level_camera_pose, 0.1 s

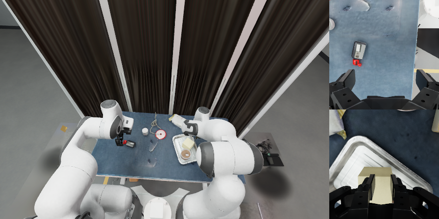R 251 1029 567, 0 100 0, 76 0 -65, 23. L -247 841 444, 1 100 -1, -5 -1 -100, 85. Camera 1161, 1 78 63, 100 -1 0
R563757392500600500576500435023 L438710361501600499495499400085

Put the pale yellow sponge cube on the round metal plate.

R555760386500600500576500435064
